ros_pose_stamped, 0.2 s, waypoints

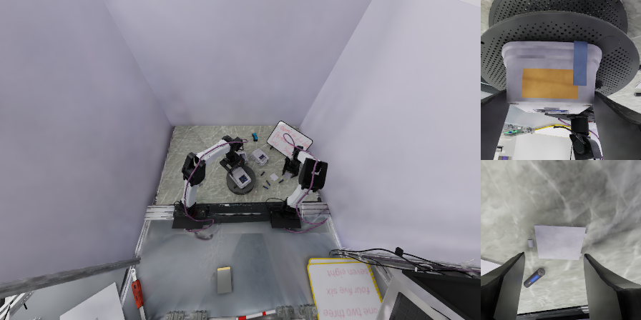R 270 -369 22, 4 -1 -100, -36 -93 -1, 59. L 250 13 118, -15 -11 -98, 65 -76 -1, 85. Camera -160 12 972, 50 -3 -87, 1 -100 3
right_pose: {position: {x: 0.2702, y: -0.3686, z: 0.0219}, orientation: {x: -0.983, y: 0.181, z: -0.020, w: 0.001}}
right_gripper: {position: 0.0594}
left_pose: {position: {x: 0.2503, y: 0.0132, z: 0.1183}, orientation: {x: 0.934, y: 0.346, z: -0.090, w: 0.027}}
left_gripper: {position: 0.0850}

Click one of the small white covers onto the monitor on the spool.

right_pose: {position: {x: 0.2612, y: -0.3687, z: 0.0105}, orientation: {x: -0.981, y: 0.193, z: -0.008, w: -0.002}}
right_gripper: {position: 0.0602}
left_pose: {position: {x: 0.2525, y: 0.0253, z: 0.0910}, orientation: {x: 0.932, y: 0.351, z: -0.086, w: -0.015}}
left_gripper: {position: 0.0438}
